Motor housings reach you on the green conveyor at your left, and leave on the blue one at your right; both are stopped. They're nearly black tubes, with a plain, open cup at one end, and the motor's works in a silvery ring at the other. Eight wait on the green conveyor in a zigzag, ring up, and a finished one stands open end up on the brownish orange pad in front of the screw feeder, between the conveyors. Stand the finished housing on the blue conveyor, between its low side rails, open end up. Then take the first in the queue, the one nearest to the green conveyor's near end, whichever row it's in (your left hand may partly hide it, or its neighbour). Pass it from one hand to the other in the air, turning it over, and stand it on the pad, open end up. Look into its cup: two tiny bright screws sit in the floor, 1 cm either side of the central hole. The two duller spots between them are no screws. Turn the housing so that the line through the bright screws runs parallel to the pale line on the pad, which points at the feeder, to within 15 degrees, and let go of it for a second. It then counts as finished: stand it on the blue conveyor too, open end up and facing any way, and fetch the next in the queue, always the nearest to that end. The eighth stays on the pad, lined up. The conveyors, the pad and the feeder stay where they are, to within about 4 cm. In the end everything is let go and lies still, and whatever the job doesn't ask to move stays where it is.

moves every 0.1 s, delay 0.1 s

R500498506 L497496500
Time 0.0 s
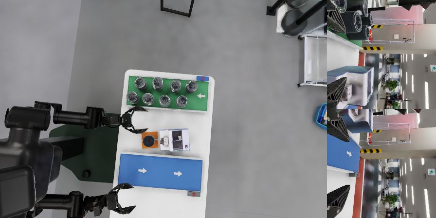C586 R463777153599502511511500401094e314759152 L483786257600506502502496400094e334762266

R500496513 L494492500
R501494524500499501500e499500486 L486485503e487491525
R501494532500499502500e500500484 L479479505e482486534
R501494538498497506500 L476481504501502502500
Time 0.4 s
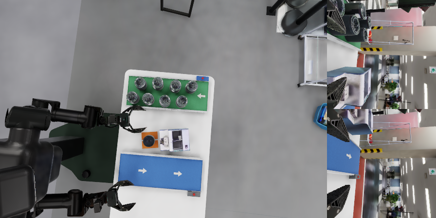C586 R463776159599504510510500401094e313759150 L479781259600506503503495400094e331760270

R501497539498496509500 L475486506500501503500
R501495536498496510500e510505489 L474490514501499507500e479477532
R502498536498496511500e517508484 L474493516501499510500e482473540
R502497538497495511500 L475493515501501510500
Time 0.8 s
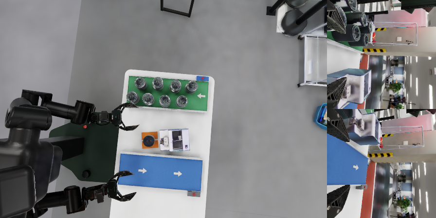C586 R464778173597520514514499401094e316760148 L470776263599514503504495400094e322752281

R502498537497496511500 L475497517501499510500
R503498536498496510500e533512501 L475500520501499511500e485472524
R503500536498496511500e540513500 L476501520500499511500e488471527
R504501535496495511500 L478502521502500510500
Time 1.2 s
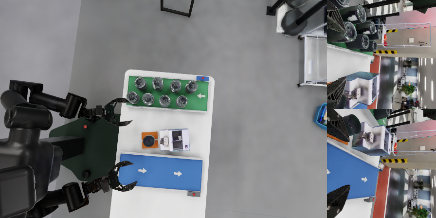C586 R463781187591538518520498402094e326764148 L460776270596529504505496400094e316742291

R505499536498495510500 L480504520502499510500
R505500534498496509500 L482504519501499509500
R504504531498497510500e549504504 L483503517501499508500
R504504529498497509500 L484505517501499508500e495480513
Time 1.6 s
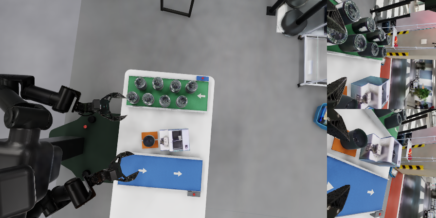C586 R464784201582554521526499403094e343767153 L452778277591542505507497400094e312733296

R506503522497497507500 L486505516501499507500e497481514
R504504520497497507500 L488504514502500506500
R505504518497498507500e543494493 L488505513501500506500
R506504516498498506500 L490504512501500505500
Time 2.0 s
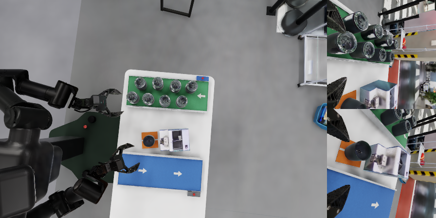C586 R464786211573564523530500405094e360767151 L447780283586550506508498400094e310727300

R505505513498498505500 L491503511501500505500
R503503509 L494502506500500503500
R503501509 L495501506501500502500
R501502510499500501500e513496495 L494503506e499489507
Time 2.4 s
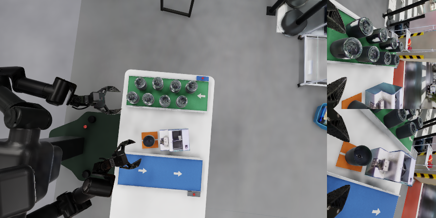C586 R465788215569569523532500405094e370765150 L444781286583555506508499400094e309724301

R500503509e514496493 L495502506e500489507
R502503505499499501500 L495504505500500502500
R501503505 L495503505
R500502507 L496503506
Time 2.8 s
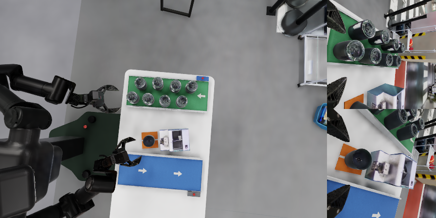C586 R465789218567570523532500405094e374764148 L442782288582556506508499400094e308721302

R500501506e513495489 L497502505
R500501506e516494486 L496502505
R503503502 L496502505
R501502503 L496502504e500494504
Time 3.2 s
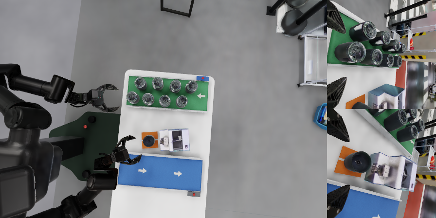C586 R465790221567570523532500405094e377762146 L441782289582557506508499400094e308719302

L498501503e502495505
hold
hold
hold
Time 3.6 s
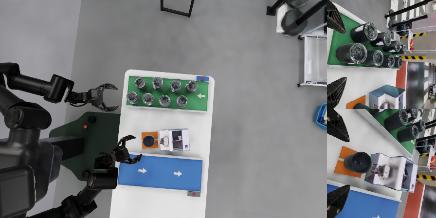C586 R465790221567570523533500405094e378762146 L440783290582557506508499400094e307717303

hold
R504504503
R508508504
R512514505
R515517506e520490490
R514517506e522489489
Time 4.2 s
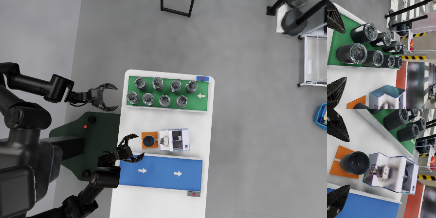C586 R469794224567570524532501405094e380761145 L440783290582557506508499400094e307717303

R515517501
R512515503
R510514503
R508512504e514492496
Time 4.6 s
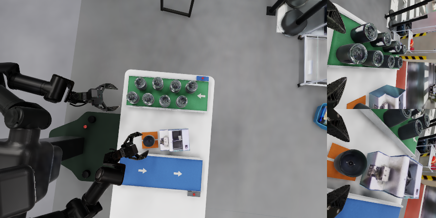C586 R475800225567570523533500405094e386758143 L440783290582557506508499400094e307717303

R507511502e516490494
R507508497
R505507499
R504507501
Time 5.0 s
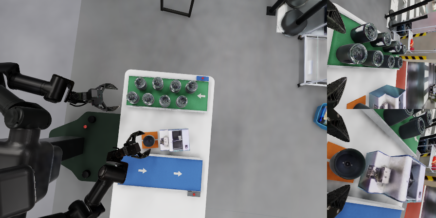C586 R477804226567570523533500405094e390756142 L440783290582557506508499400094e307717303

R504507501e509494498
R502504501e510493496
R504504497499500501460
R504506499499500501460
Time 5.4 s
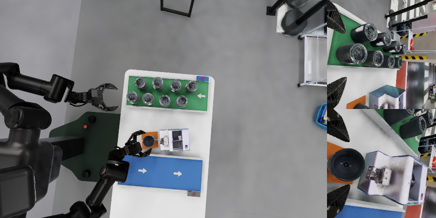C586 R478806227567570523533500405092e392754141 L440783290582557507508499400094e307717303

R503505500499500500460
R501502501500500500460
R500501500500500500460e504497496
R500501500500500500460e504497496
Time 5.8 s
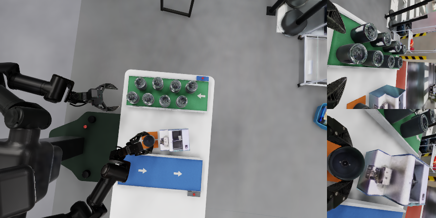C586 R480807227567571523533500405069e393754142 L440783290582557507508499400094e307717303

R500501498500500500460
R500501498
hold
hold
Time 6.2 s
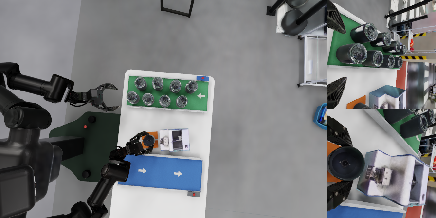C586 R480807227567571523533500405069e394753141 L440783290582557507508499400094e307717303

hold
hold
R501495497 L501501500
R502488496 L503502500
R505475493 L505504500
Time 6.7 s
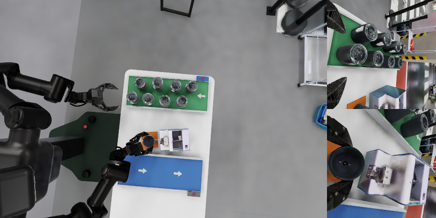C586 R479807226566571523532500405069e394752140 L440783290582557507508500400094e308718303

R508464491 L507505500
R509466491e514487489 L506505501
R509470485500502499490e512487485 L509507501
R508472478 L511510501e514510510
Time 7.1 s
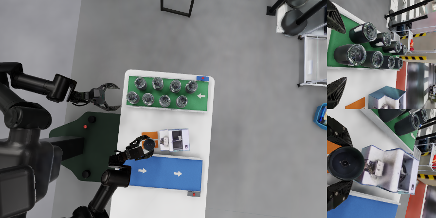C586 R481797221566572522532500405069e397750136 L443785291582557507508500400094e310720305

R507479485501501499490 L508507500e511506509
R506486481501503499490 L509506500
R503490476501503499490 L511509501500499501500
R506493469501503499490 L514511502
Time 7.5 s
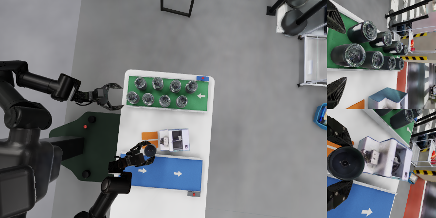C586 R483791212567571519529499404069e398747130 L446788292582557507509500400094e314723307

R507496468501503500490e497493476 L514511501
R512497469500503500490e499492479 L513512501
R517495471500503499490 L513512501
R520495473501503499490 L512511500
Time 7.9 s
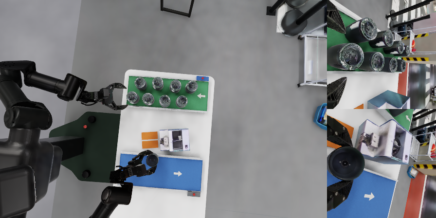C586 R486790199568572516524499403069e396745121 L451792293581558508509500400094e320728309

R522497473501503499490 L510510500
R525497474500504499490 L508509500
R526496475500504499490 L508507500
R527495477501503499490 L507505499
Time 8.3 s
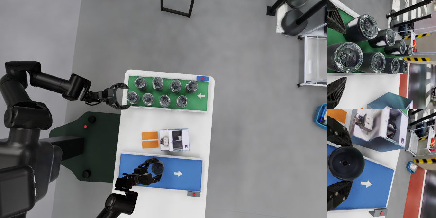C586 R494790188569571513520499402069e397742117 L455796293581558508510500400094e323732310

R528496476501503500490 L506504499
R529496477500504500490 L504504499
R529495478500504499490 L504503499
R529496482501503499490 L503501498
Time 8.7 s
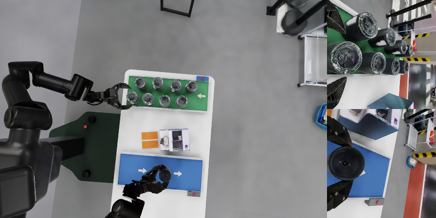C586 R504790178569572510515499401069e400739116 L457798294581558508510500400094e325733310

R530497482501503499490 L502500498
R530498483500503499490
R530499484500503499490
R530502486501503499490
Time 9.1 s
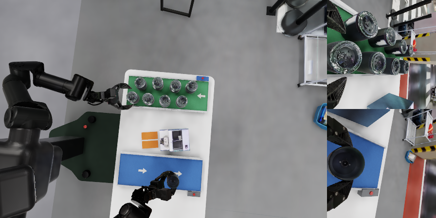C586 R515791169570572507511499401069e404735117 L457798293581558508509500400094e326734310

R530504485
R528507488
R527509491500501500490e513492520
R521510497e511495520
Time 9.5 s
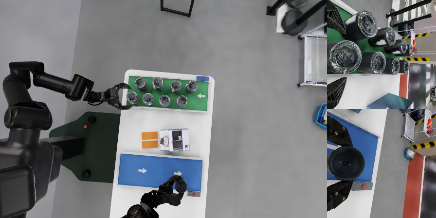C586 R526795161570571505508499400069e409731121 L457798293581558508509500400094e326734310

R515509503
R510505503 L500500500500500500460
R506502505 L501501500500500500460
R504500505501500499526 L501501500500500500460
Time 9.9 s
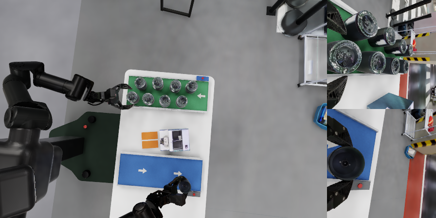C586 R531799160570572505508499400069e412730127 L457798293581557507509500400082e326734310

R502500505501500499526 L500500500500500500460
R498494505500499499524 L500494501500500500460
R495488505500499500512 L500488501500500500460
R488474507 L501470499500500499460
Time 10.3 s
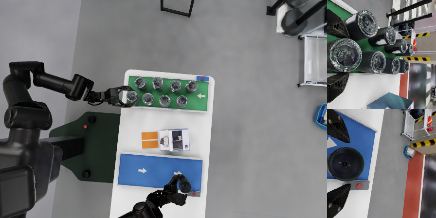C586 R531798160570571504508499400093e411730126 L457798293581558507509499400069e326734310

R482462509 L502458497
R478459519508498499500 L506456493493500498490
R475462526514498500500 L507461490486499498490
R476471524516498501500 L506469493484497498490
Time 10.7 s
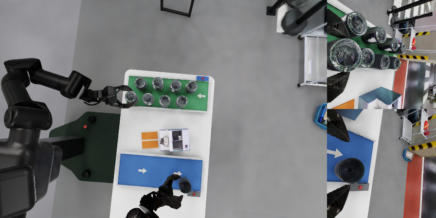C586 R524784165570571510508505400094e408731119 L458784290581559502509491401069e325731312

R480476524517497500500 L507474493484497497490
R480481522517497500500 L507479491483498497490
R480482524518498501500 L507481491482497498490
R481482525518498501500 L507482491482497498490
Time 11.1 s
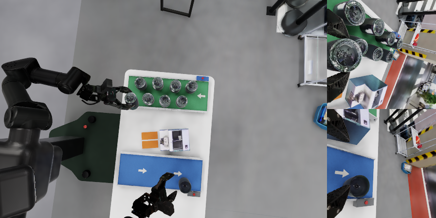C586 R515775174568567528511529405094e401735114 L459775284582557489512466407069e325733310

R481483526518498501500 L508482490482497498490
R480484526518498501500 L508484488482497498490
R480485526518497501500 L509485487482497498490e503513491
R480485526517497501500 L508486485481497498490
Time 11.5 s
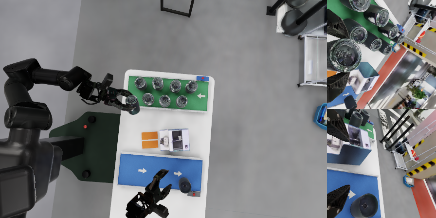C586 R507769185566559547514552416094e395740112 L462769279583551478514442420069e326735308

R480485526517498501500 L508487484481497498490
R480485528518498501500 L508488483481497498490
R480487529518498501500 L508489483481498499490
R479487529518498501500 L508490482481498499490
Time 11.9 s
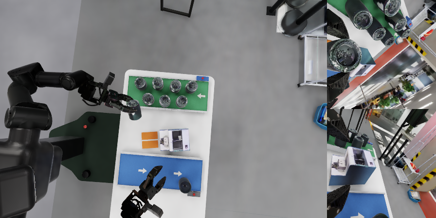C586 R500763195564546561515571431094e389746113 L464764272584543468516423439069e327741304

R479487529518497501500 L509490483482497498490
R480487529518497501500 L508491481481497498490
R481487529518498501500 L508492480480498499490
R481488527517498501500 L509492480480498499490
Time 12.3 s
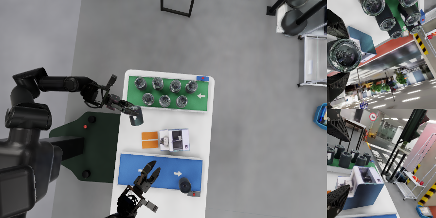C586 R492758206561530573517585451094e382752116 L467760264586532460516409462069e328746300

R482489525516498501500 L509492481481498498490
R485489522514498501500 L508493480481498498490
R486490521513498501500 L508493481481497499490
R488490519511499501500 L508493481482497499490e503507490
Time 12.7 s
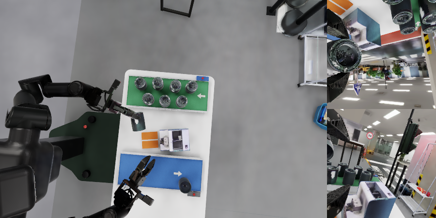C586 R486755215559515579517594470094e377757120 L470758256588520456516402488069e330751294

R488492518509499501500 L508493481482498499490e504505495
R488491517507499500500 L506497482486500499490
R490492515506499500500 L506497484489499499490
R494494510504499500500e499500499 L504497491493499500490
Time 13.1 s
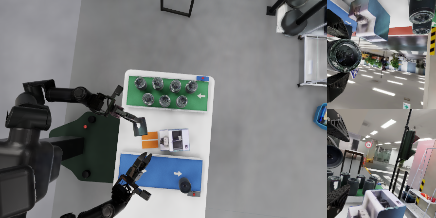C586 R482753221558507581516597480094e374760124 L473756249589509455515402509069e331753290

R495495508e500499497 L503496492495500499490e502498507
R494494508502500500500 L504496493496499499490e503497510
R494494508 L501499491497500500490
R495495508 L501498491
